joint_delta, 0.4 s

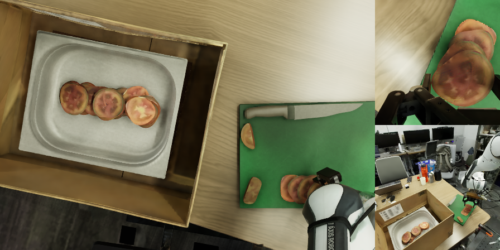R joints -18 26 -11 -133 28 145 3, 407 -194 59, -8 28 -96, 84 53 9, 76. Camera 670 83 1256, -13 4 -99, 15 -99 -6

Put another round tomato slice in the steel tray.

R500500499499500505499501
